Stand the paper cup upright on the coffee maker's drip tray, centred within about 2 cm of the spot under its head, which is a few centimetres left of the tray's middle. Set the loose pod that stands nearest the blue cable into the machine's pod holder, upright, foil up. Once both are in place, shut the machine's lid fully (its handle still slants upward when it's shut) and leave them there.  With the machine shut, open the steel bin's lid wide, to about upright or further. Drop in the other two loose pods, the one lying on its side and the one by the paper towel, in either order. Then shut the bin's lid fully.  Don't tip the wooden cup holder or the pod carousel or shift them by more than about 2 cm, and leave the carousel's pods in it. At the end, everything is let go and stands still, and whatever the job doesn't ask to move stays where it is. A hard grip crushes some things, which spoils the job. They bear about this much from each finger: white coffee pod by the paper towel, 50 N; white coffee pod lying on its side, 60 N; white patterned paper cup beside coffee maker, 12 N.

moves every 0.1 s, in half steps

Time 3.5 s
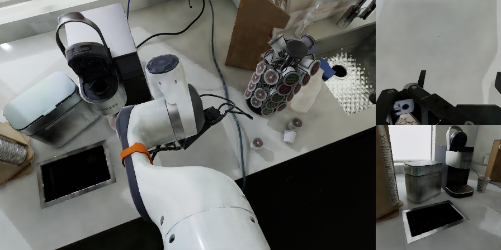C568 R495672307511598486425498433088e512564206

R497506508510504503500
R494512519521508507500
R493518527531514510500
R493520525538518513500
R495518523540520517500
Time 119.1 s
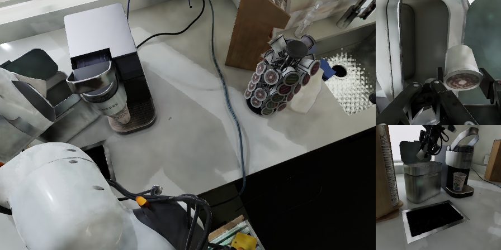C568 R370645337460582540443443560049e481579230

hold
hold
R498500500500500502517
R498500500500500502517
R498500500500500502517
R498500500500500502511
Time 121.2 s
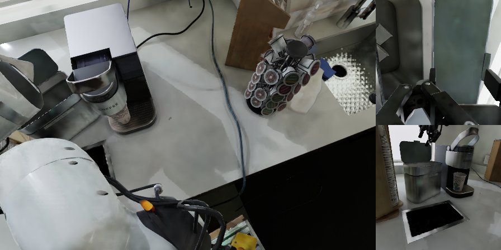C568 R369627343457579544447439558066e481579231

R446512567
R442546566
R443562559
R450558549
R458544537
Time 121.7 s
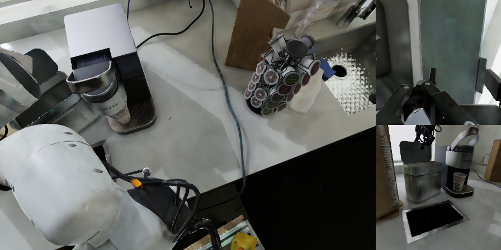C568 R363634351457579543448439560066e475587238

R478526517
R496514499
R512508482503498496491
R524508469503498496491
R541508455506498499485
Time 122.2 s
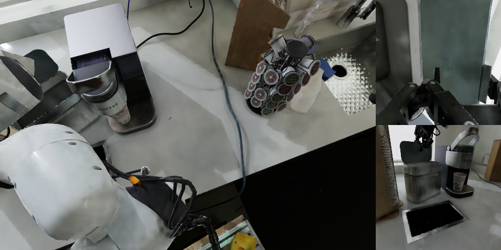C568 R362636351456579543448439559056e474589239

R555506441506498499492
R566510433508498503485
R573516426511500507492
R571530427513500508487
R570542427511500509493
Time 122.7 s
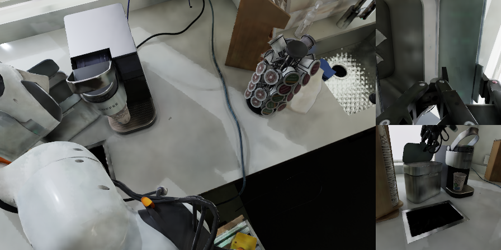C568 R369637343452573548451432554039e482578230

R561552436509500507493
R554556445509500505500
R541550459506500503500
R532544468506502503500
R529532474
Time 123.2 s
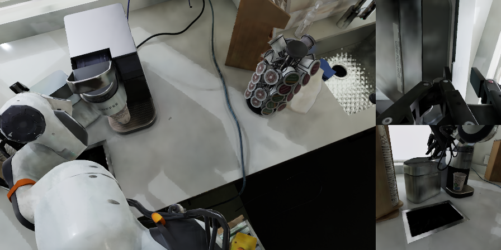C568 R378648333448568552454427550032e488573224

R527522474
R529510470
R528500466
R530490462
R531486460
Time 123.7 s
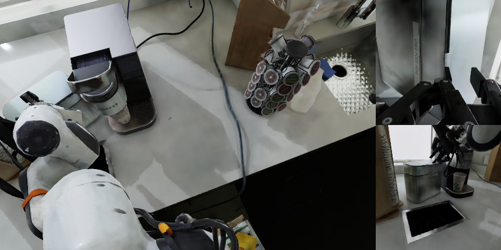C568 R383651329448567553455426550032e490571221

R536476449502500500526
R537470445502500500526
R532472452502500500523
R529472454500500500533
R525474461500500500524
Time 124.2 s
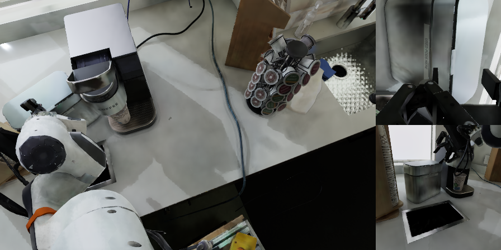C568 R389646320448567553455425549064e496567213

R520478465500500498516
R516480470500500498507
R509486477
R505488479498500498508
R504490481498500498508
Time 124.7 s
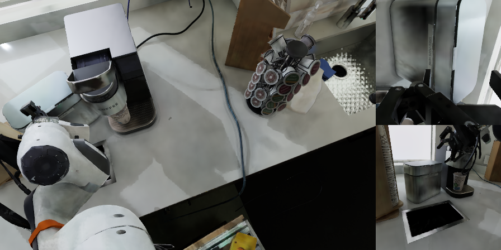C568 R393644316448566554455425549081e500565208

R504490481498500498507
R502490484
R502488486
R502488486
R499490488
